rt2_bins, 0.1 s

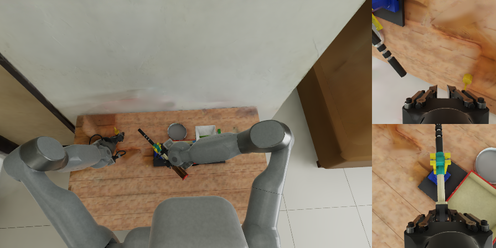R 412 43 112, 20 19 -96, 67 -74 -1, 25. L 575 302 111, 67 -14 -73, -22 90 -38, 22. Camera 48 -18 1272, 44 -2 -90, -4 -100 0

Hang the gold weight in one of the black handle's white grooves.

0 128 128 128 128 128 128 255 130 133 128 135 126 128 196
